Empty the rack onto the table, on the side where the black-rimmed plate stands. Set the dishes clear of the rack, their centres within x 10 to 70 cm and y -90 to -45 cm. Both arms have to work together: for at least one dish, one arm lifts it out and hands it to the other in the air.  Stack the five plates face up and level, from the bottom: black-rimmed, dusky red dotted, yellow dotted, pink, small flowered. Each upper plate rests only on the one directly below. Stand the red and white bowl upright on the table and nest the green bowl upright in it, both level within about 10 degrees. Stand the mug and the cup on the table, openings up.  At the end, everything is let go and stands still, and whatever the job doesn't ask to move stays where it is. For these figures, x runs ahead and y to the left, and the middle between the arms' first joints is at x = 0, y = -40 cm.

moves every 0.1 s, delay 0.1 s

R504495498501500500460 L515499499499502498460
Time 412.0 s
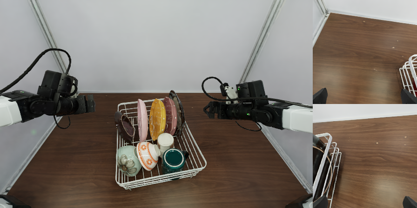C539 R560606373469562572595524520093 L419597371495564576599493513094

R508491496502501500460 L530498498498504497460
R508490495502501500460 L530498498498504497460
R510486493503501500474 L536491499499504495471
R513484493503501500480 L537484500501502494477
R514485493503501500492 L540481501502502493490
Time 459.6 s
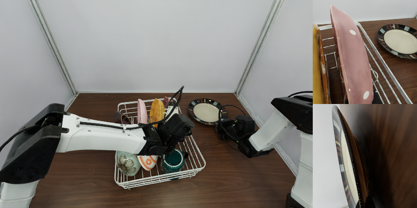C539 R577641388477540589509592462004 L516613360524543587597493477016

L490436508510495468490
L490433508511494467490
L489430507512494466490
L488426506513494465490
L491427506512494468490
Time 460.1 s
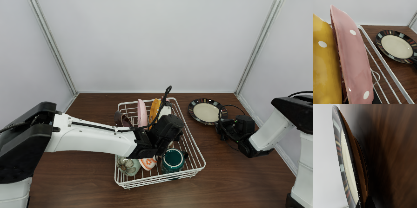C539 R577641388477540589509592462004 L513612360530538587595482475016

L494428507511493471490
L493426507512493471490
L490426506512493469490
L491427505512493470490
L492427506511493471490
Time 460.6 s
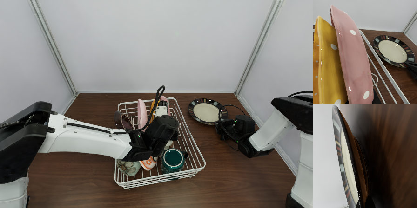C539 R577641388477540589509592462004 L512609359533534588593475474016

L492425506512492472490
L492427506511492473490
L493427506511493473490
L493427506511493473490
L493428506511493473490
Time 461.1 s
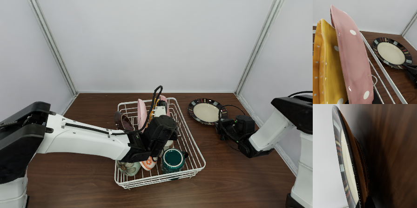C539 R577641388477540589509592462004 L512608359534532588593473474016

L493428506511493474490
L493428506511493474490
L493427505512493473490
L495432504512493477490
L499445502511495482490
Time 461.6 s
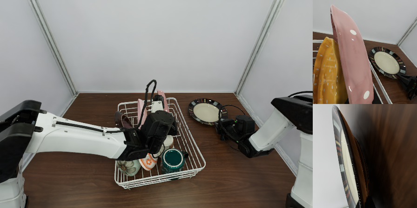C539 R577641388477540589509592462004 L510598360534523591590464476016

L505455501509496491490
L511459501507498498490
L512463501506499499490
L512470500505500499490
L509485497503501500490
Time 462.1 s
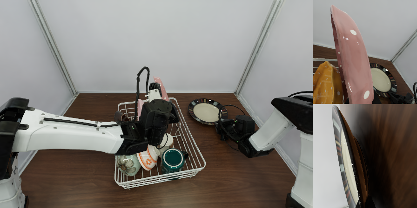C539 R577641388477540589509592462004 L510584363529513595588458478016

L508494496
L509494496
L510494496502503500490
L509493496502503499490
L508494497
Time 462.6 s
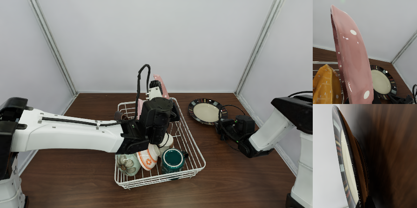C539 R577641388477540589509592462004 L510583362529512595589459478016

L506496499
L504498500
L503500501
L503501501
L503502501
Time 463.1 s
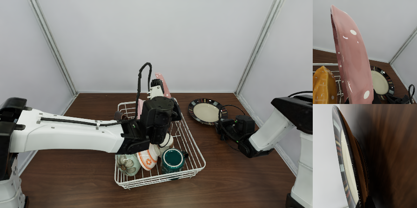C539 R577641388477540589509592462004 L511581362530510595588459477016

L502503501
L502504501
L501504501
L501505501
L500504501
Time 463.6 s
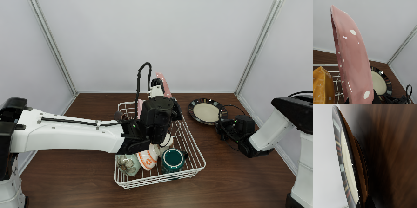C539 R577641388477540589509592462004 L512581362531510595587458476016

L500503501
hold
hold
hold
R502499496500500500522 L500486506501497500490
R503497492500500500522 L501473512503495499490
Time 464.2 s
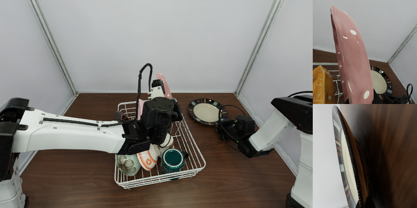C539 R577641388477540589509592462005 L512581362531510594587458475016

R502497491500500500519 L501471512503495499490
R502495489 L497466514504492505490
R502492488 L492468518504489511490
R503491489 L491473519503488514490
R503488485 L490481518503489521490
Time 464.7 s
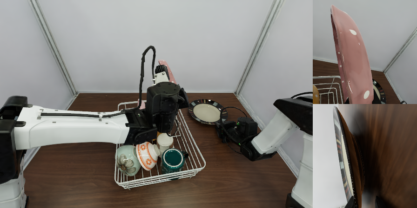C539 R577642383477541588510591460024 L516567365528503596587456476016

R504484483 L489490515502489528490
R504478478502499501500 L491501511500490534490
R503472477503497501500 L494508508499492537490
R497464485504493501500 L495515504498494538490
R490457492505490501500 L495519502498495539490
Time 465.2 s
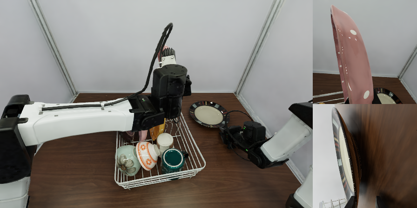C539 R579640373477545586511589456024 L515559369518503598596479483016

R482450500506486502500 L496520500497496539490
R478450500505483502500 L496520498497497538490
R475450501504481501500 L496520496497498538490
R473447504505480501500 L495520495497498538490
R472441506506480502500 L495521492497499538490
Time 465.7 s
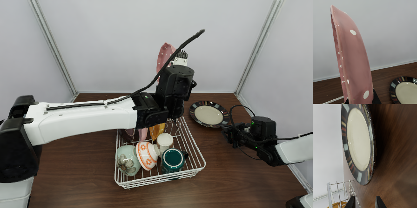C539 R575630368465547581518588456024 L515563370514509599598515485016

R472439504507480502500 L496521490498499537490
R472439501506479502500 L496522488498500537490
R472438498506479502500 L495522488498500537490
R472436495506478503500 L494523488497501538490
R472434492507479503500 L492523488497501538490
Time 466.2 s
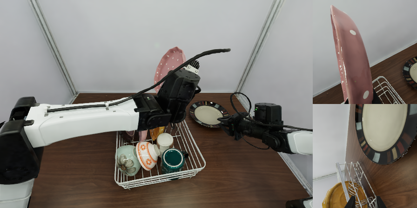C539 R567616367449548571527588460024 L516568367514515598586547480016

R472433489507478503500 L491523487498501538490
R472432487507478504500 L491521486498502537490
R473432486507478504500 L490520485498503536490
R473432484507478504500 L489520483498503537490
R473432482507478504500 L487519483498504536490
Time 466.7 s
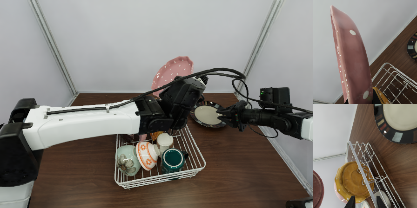C539 R561601363435549559533587465024 L516573363515522596562574474016

R473431480508478504500 L485518482498505536490
R473431478508478505500 L484516480498507536490
R473432477508478505500 L481514478498508535490
R479444481508483505500 L481509482498506527490
R480448482507484505500 L478500481498506523490
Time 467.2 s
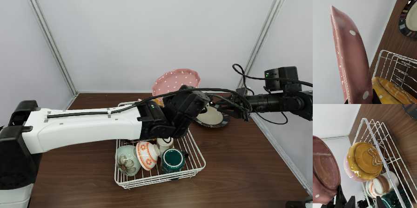C539 R554585357424547544539588472024 L517581358516530594529590467016

R482455484506485505500 L476490481499505519490
R482453485507485505500 L474485481500505517490
R484455490508487505500 L475484484500503514490
R482465493507490505500 L475484484500503512490
R481472497507492505500 L475486485500503511490
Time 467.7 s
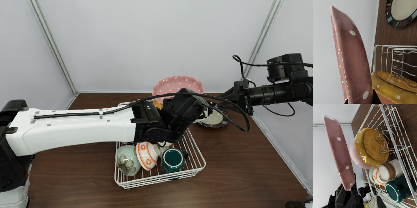C539 R550577352419547535541588477024 L516582353520536591508592462016

R480475500507493505500 L475488484500503510490
R482473503508494505500 L475487484500503509490
R484472505508496506500 L477486485500503508490
R484470506509496506500 L477487486500502507490
R484468507510497506500 L477488487500502507490
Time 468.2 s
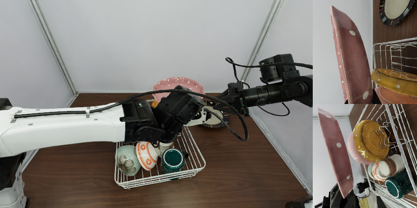C539 R546578350417548529543587477024 L514580350524539589498592460016

R485468508510497506500 L477490489500501507490
R488467509510498506500 L478491491500499506490
R491467510511499506500 L480492493501498504490
R493467510511500506500 L480492495501497504490
R493467509510500506500 L481491495502497503490
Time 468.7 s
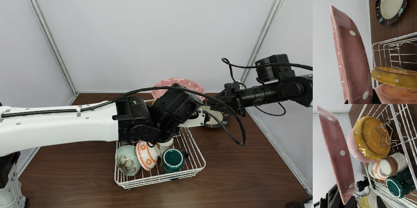C539 R543579350416548527543587478024 L513579348526542587492591459016

R493468509510500506500 L481491495502496502490
R493468508510499506500 L482491496502496502490
R494471507510499505500 L486491499502496501490
R496478505507499504500 L490495502502496500490
R497488502504499502500 L494500504502496501490
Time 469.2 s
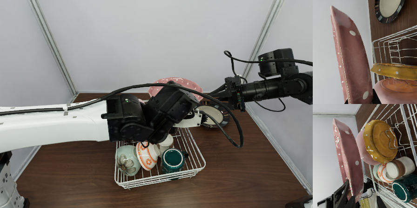C539 R542573352415544530540590483024 L509576346526542587491591459016

R499495499 L497504503501497501490
R499499498 L499504503
R500500498 L501504502
R500500498 L501504502
R500500498 L502505501
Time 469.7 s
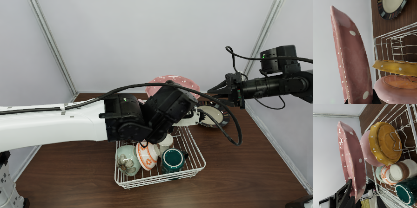C539 R542570353415542531539591486024 L508575346523540588491591460016

L502505501
L502504501
L502504501
R501502499 L502504501
R501502499 L502504500
R501502499 L502504500
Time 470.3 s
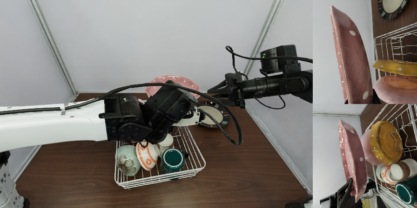C539 R541570353414541530539591486024 L508575346523540588492591460016

L502504500
L502504500
L502503500
L502503500
L502503501
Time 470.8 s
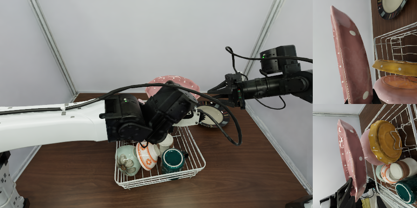C539 R541570353414542530539591485024 L508576346523541588491591460016

L502501500
L501500500
hold
R493501501500500500533 L500498500
R485501502500499500533 L500498500
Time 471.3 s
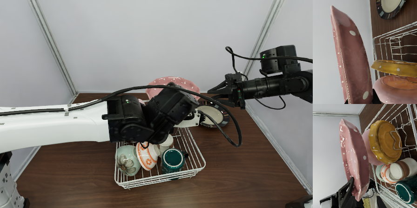C539 R541570353414542530539591485030 L508577346523541588491591460016

R477504505500500500522
R474507510
R479508515500503500500 L501498500
R483509517501505500500
R486508516501505500500
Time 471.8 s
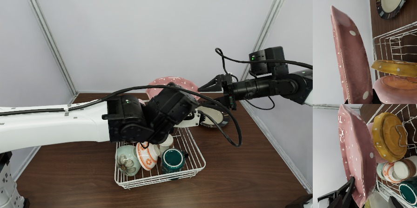C539 R534572352413541526540591487057 L508577346523541588491591460016

R487508514501505500500
R489510513499504500500
R490512513499504499500
R491512512498504499500
R490512511499504499500
